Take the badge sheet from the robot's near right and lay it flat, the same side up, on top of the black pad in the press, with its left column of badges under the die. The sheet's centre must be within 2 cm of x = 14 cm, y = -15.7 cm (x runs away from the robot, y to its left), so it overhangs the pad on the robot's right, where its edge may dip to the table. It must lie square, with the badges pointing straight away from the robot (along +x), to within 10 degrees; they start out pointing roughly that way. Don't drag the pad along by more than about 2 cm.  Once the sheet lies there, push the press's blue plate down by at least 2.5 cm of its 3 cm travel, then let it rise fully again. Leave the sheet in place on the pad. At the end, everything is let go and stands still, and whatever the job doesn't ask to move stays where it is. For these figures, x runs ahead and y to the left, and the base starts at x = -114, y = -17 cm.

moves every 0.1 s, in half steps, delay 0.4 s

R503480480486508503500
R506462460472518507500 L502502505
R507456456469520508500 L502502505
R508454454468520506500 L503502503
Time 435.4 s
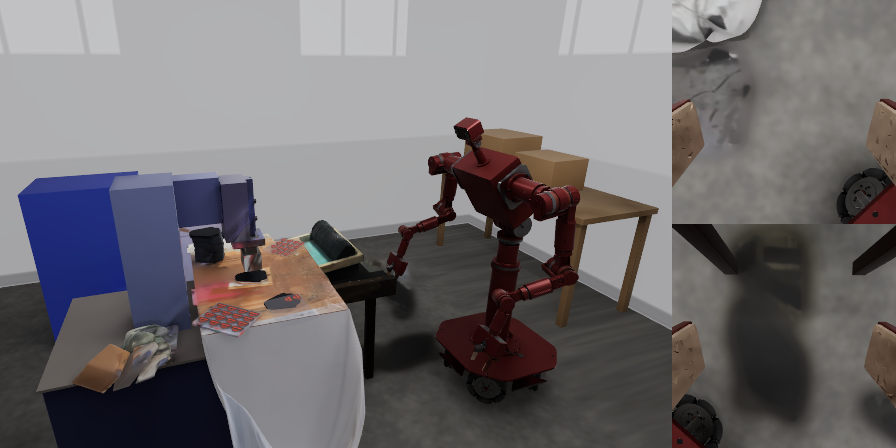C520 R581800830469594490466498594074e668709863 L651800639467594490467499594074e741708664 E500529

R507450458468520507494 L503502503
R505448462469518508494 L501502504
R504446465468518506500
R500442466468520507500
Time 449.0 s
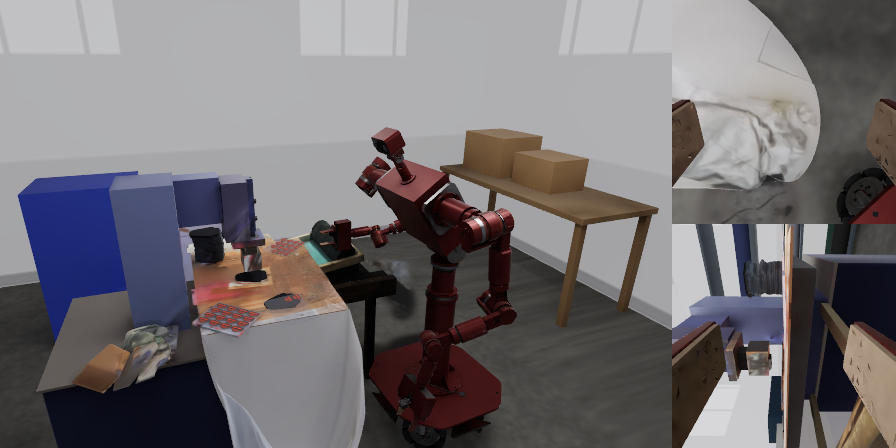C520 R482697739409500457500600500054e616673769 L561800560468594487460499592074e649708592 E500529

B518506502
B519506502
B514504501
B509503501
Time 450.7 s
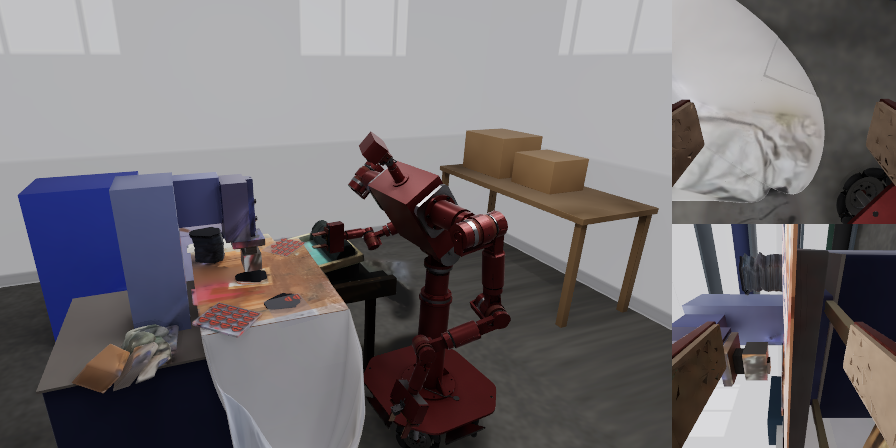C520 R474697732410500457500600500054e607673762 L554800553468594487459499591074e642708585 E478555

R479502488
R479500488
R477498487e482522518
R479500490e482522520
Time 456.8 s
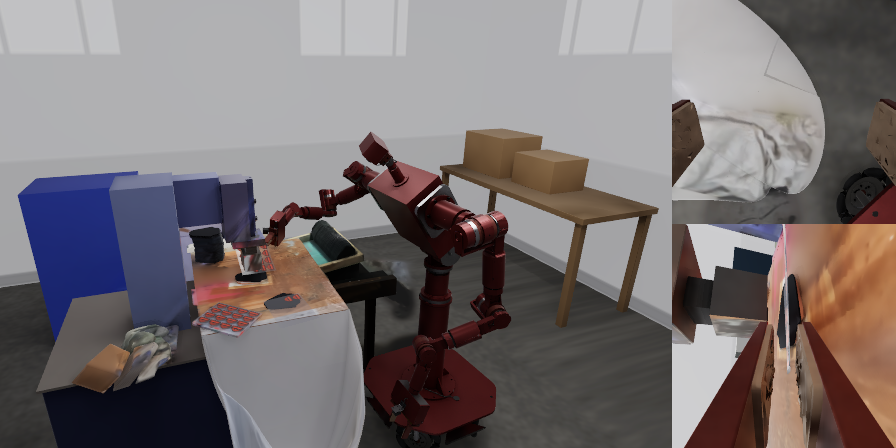C520 R426682688467526409490595531009e494685807 L555800553468594487459499591074e642708585 E478555

R501512492519500508492e495524453
R501522490527500511492e496536431
R503516490517500506492
R503514490517500506492
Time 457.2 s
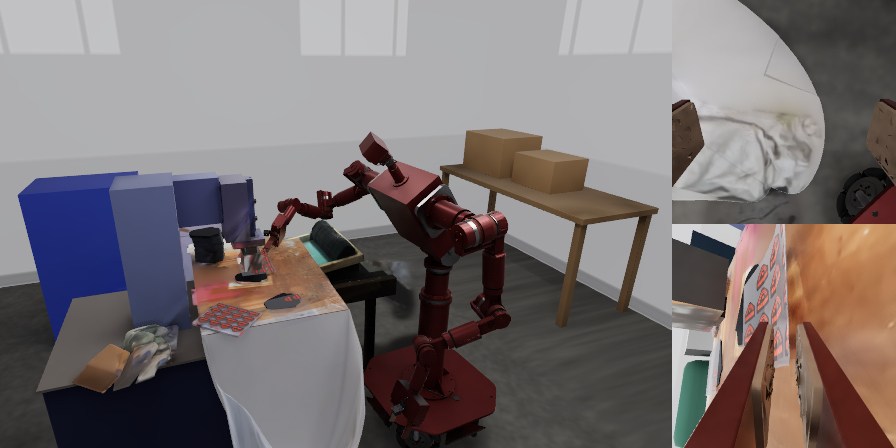C520 R427687685464543417482584551009e489687800 L555800553468594487459499591074e642708585 E478555

R501524490527500509492e498530423
R501514490517500506492e505530432
R500502496504502500514
R500500504500500500508
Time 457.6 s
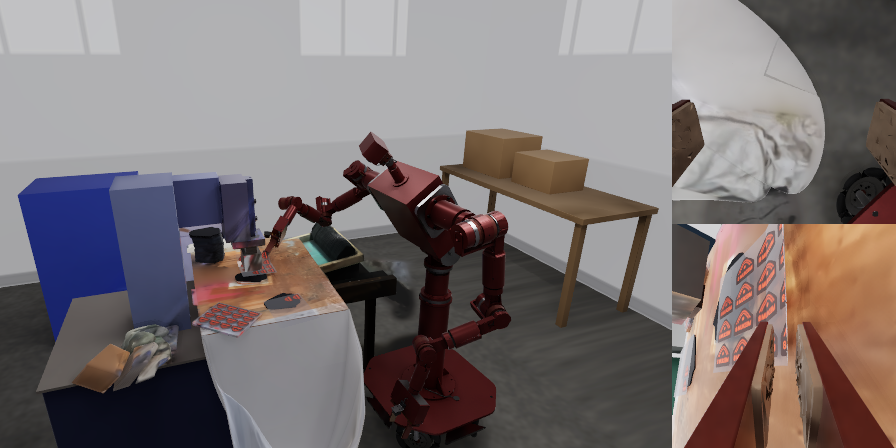C520 R428691683461553424477574563009e488692790 L555800553468594487459499591074e642708585 E478555

R499496508500500500514e515516475
R499494508500502500512e518520468
R501494508498502498518
R500492514500500498514
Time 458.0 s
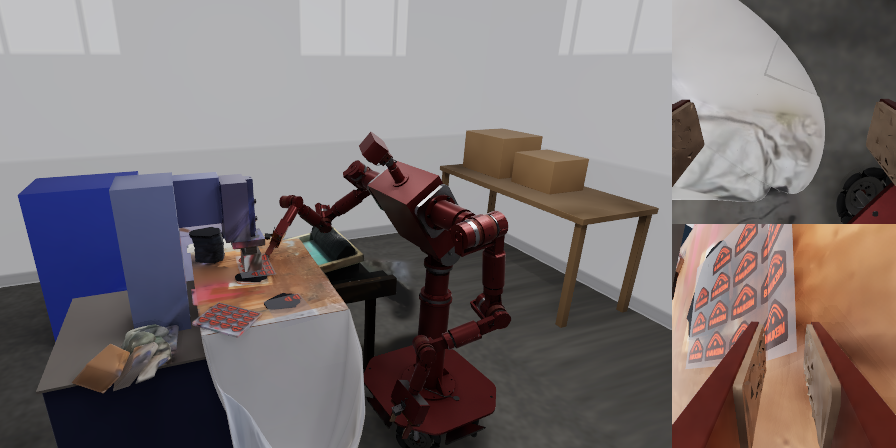C520 R428693682460559430474567570017e488696780 L555800553468594487459499591074e642708585 E478555

R500494522e511508491
R499498526e519512492
R502502516
R500498518
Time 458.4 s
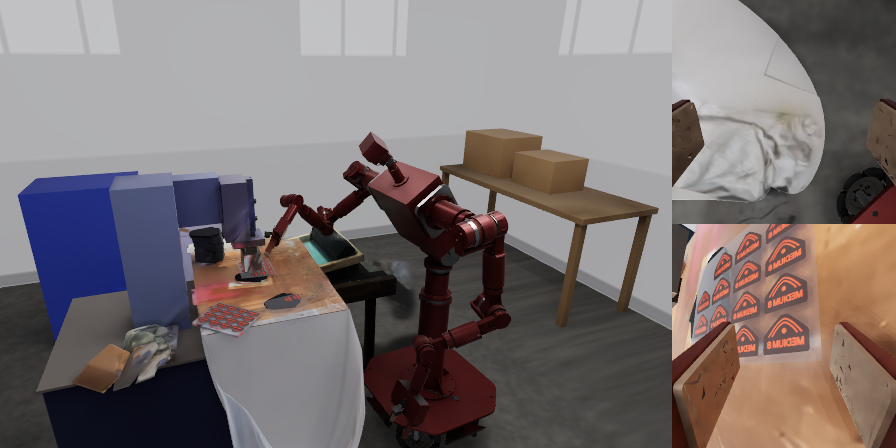C520 R428691684460558430475567570043e490698777 L555800553468594487459499591074e642708585 E478555

R501496524
R500496522498502500500e517510496
R500474516484504496500e526516487
R505452511471504493500
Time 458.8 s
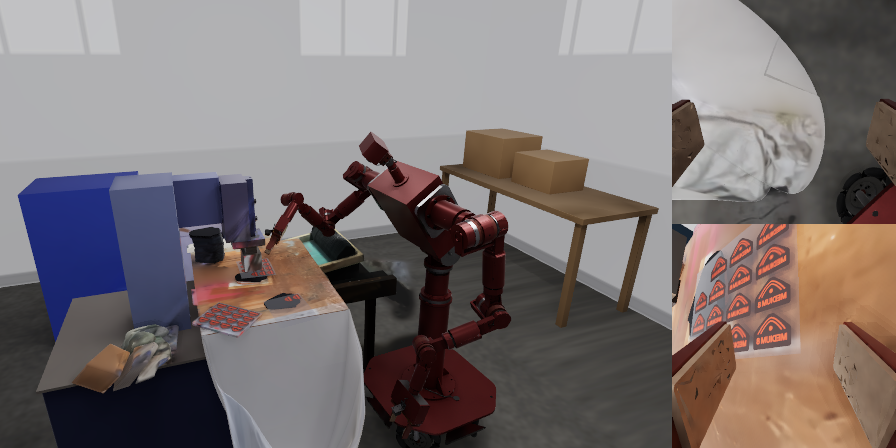C520 R428690688460559430475567570045e492699777 L555800553468594487459499591074e642708585 E478555

R504448504469506491500
R502450498469508489500
R501454492469510487500
R499460490471512485500
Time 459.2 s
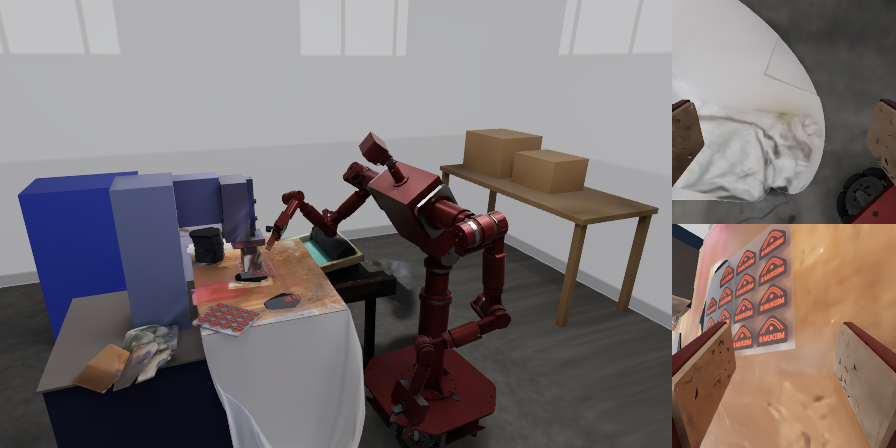C520 R428686692459554426476572565045e495700777 L555800553468594487459499591074e642708585 E478555

R498466486474512483492
R498468482474512481492
R498468478474512483491
R497466474474514483493
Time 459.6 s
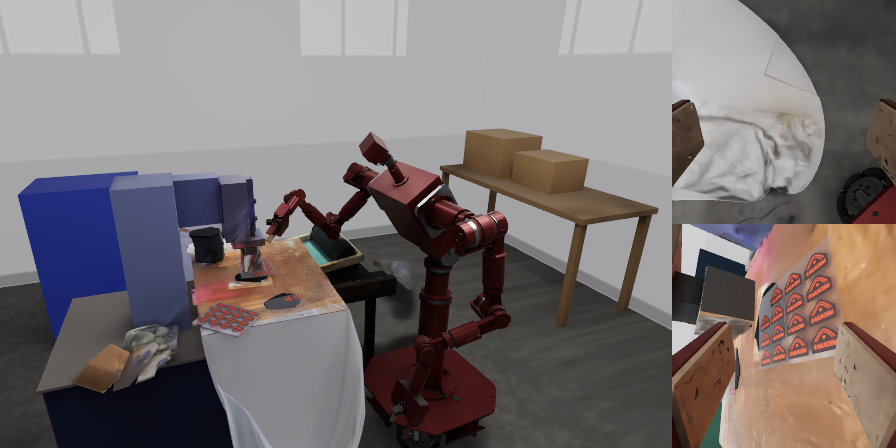C520 R428675692458539418487587548045e499702774 L555800553468594487459499591074e642708585 E478555

R495458457473516489488
R494452441474518495490
R494448425480518502486
R493446415485518506488
